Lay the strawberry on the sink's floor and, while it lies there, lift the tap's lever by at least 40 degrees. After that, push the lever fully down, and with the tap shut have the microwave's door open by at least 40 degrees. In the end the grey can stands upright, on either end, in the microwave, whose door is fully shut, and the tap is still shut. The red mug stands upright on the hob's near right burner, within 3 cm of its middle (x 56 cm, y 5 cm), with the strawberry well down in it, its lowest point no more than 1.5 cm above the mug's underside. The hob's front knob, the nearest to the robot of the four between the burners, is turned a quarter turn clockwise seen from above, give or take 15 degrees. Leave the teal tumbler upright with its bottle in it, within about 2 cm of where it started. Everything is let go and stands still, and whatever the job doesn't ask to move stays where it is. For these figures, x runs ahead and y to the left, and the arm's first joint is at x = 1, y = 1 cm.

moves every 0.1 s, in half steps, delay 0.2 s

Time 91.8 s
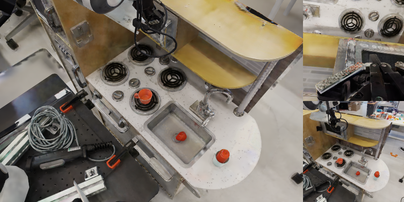C560 R499634394519595525422499563000e422519297

R470518469470532519540
R499540459474526518540
R517554458482520516535
R534566453489512512522
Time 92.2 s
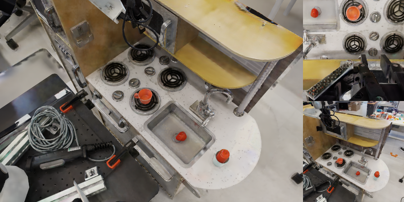C560 R491634389511599507433502575035e421519298

R542568450496506507509
R547566445
R537546456
R539544455
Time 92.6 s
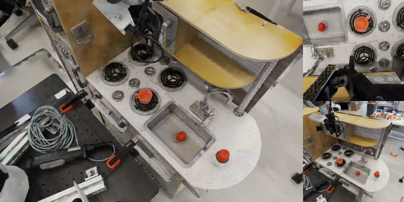C560 R496644382505600499439504579063e427522301

R540546451504494501500
R547552445506492500500
R538544452506492500500
R537548448506494500500
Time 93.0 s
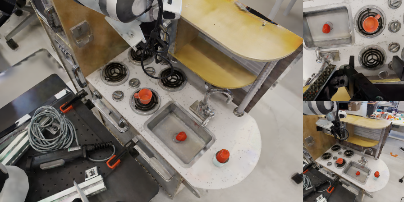C560 R502652377505600499440504580063e433525301

R536550446506494498500
R540552443506492498500
R532542451506494498500
R533546449506494500500
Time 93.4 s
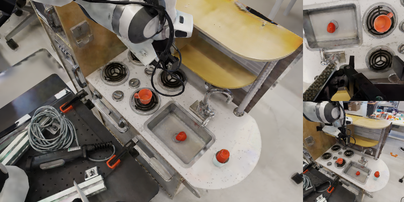C560 R509660370504600500439502579063e438528301

R536548450508494500500
R543552446508492498500
R535542455508494498500
R535548456506494500500e543526475
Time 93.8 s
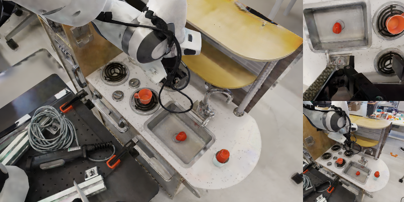C560 R515668363504600502438501578063e444531301

R536552458506496500500e545530477
R542558459506496500500
R535548469506496500500
R533556472506496500500
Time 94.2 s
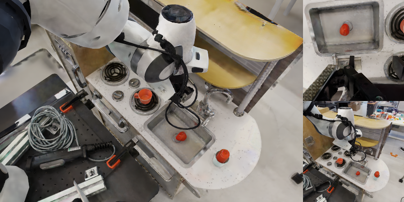C560 R521677355504600502437501578063e450536299

R533562472506496500500
R535570469
R530556475
R529562477504498499500
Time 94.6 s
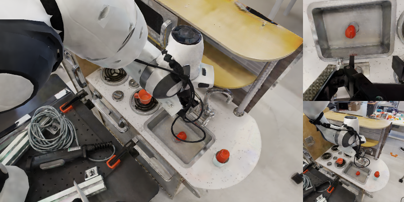C560 R525687351503600503437499578063e456542299

R525566480502500499500
R525574480502502501500
R521560488
R519562493502502499500
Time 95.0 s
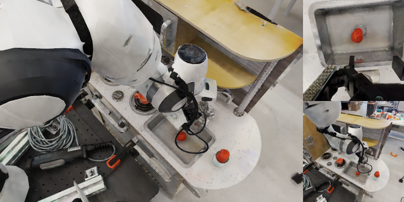C560 R528698346502600502438499578063e462550299

R515556496
R514552498502502499500
R512544499
R511528503
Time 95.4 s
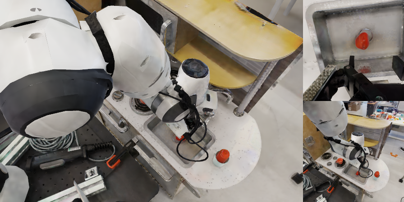C560 R530709344500600501439499579063e467558300

R511520503501502498500
R509514504
R507510504
R506508505501504498500
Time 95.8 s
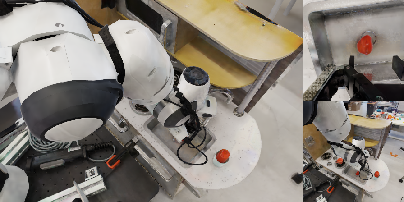C560 R531716343499600500440499580063e469564301

R505508503
R505508503
R505508503
R503502503
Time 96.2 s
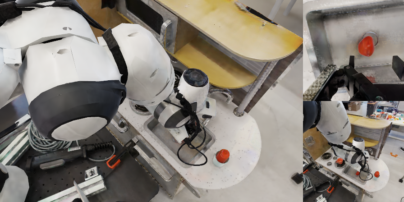C560 R531719343499600499440500580063e470567303

R504498505
R504492505
R504488505
R506486505
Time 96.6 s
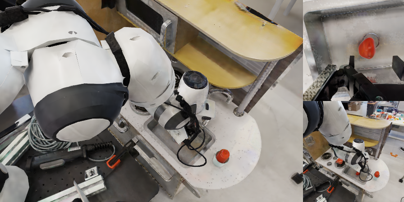C560 R531721343499600499440500580063e471569303

R503486503
R502486501
R498488501
R495490497
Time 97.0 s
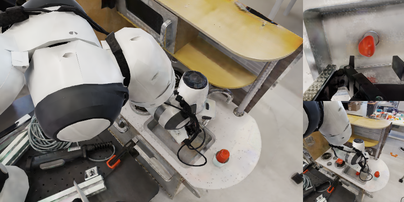C560 R532721344500600500440500580063e471569303

R495490497
R494490495
R493490496
R493492496
R493494496
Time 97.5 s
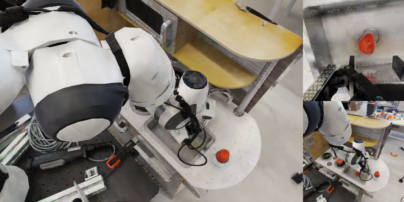C560 R533721344501600501441500581063e470569303

R495496497
hold
hold
hold
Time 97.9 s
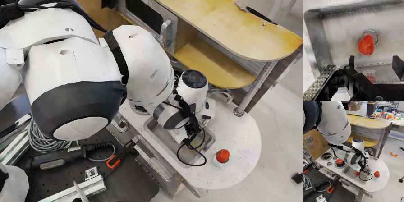C560 R532720344501600501441500580063e470567303

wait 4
R501502504
hold
hold
hold
R501524504501498502500
R503546503499496502500
R503564503499492502500
R507576504500492500500
R512576505500490500500
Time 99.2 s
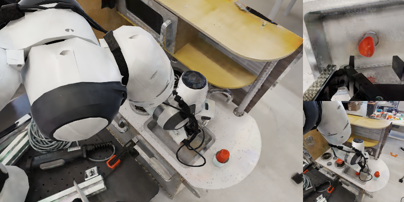C560 R531721343500600500441500581063e470568303

R516570506499490498500
R518558503499490498500
R520548503499490496500
R518540503499490496500
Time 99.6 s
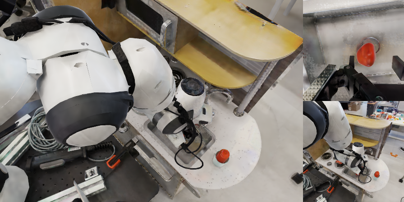C560 R530729343498600501440498580063e472574304

R517538501499490496500
R516534499499490496500
R516534499499490496500
R515534500499492496500
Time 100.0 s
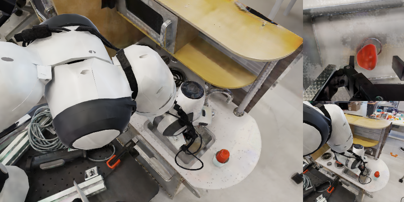C560 R530733344498600501439498579063e473578304

R514530498497492497500
R514526498497492497500
R514522498497492497500
R514520498497492497500
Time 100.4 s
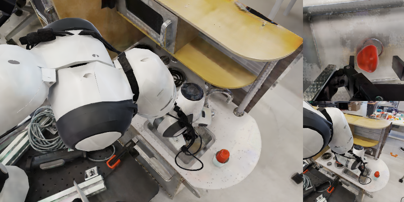C560 R530735344498600501438498578063e473580304

R514518498497492497460
R512518497497492497460
R510516497497494497460
R508514498498494499460
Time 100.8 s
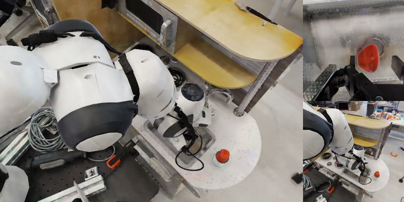C560 R531736344498600501437498578053e473581304

R504508499498496499470
R502508499498498499470
R499508498498500501470
R499508498
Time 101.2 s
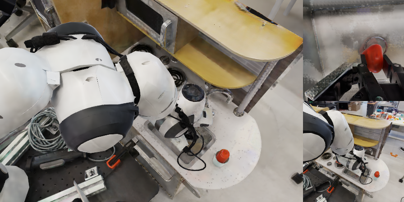C560 R532736344499600501435499576030e474582304

R499508498
R497508497
R497508497
R497508497
R497508497
R497508497
R497508497
R497508497
R497508497
R497508497
R497508497
R497486497
R497464497
R495422497
R491382498
R468350513
R441332525
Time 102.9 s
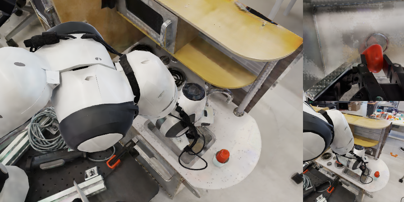C560 R534734344501600501435500576030e473580304

R433364519497502505490
R417392524495502506490
R408420529495504506490
R401434539496506507490
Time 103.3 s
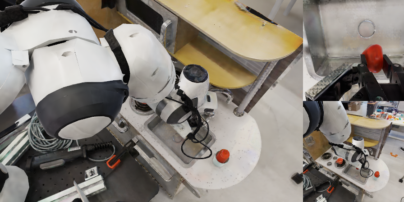C560 R533717350502600502434500575030e470568304

R420448527497506505490
R422444531497506505490
R422442533497506503490
R415436539497506503490
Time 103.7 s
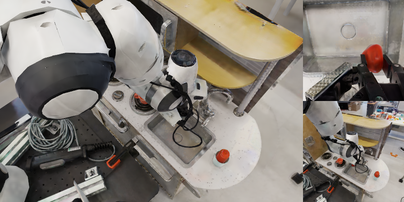C560 R524712356501600501433500575030e465560308

R427442529497506503490
R423440530497506503490
R422440531497506503490
R415438537497506503490
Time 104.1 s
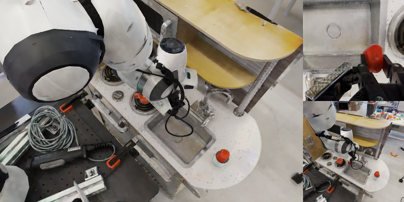C560 R517708364501600501433500575030e461556311

R426444525497506505490
R426452524497506505490
R430462518497506503490
R434468517497508503490
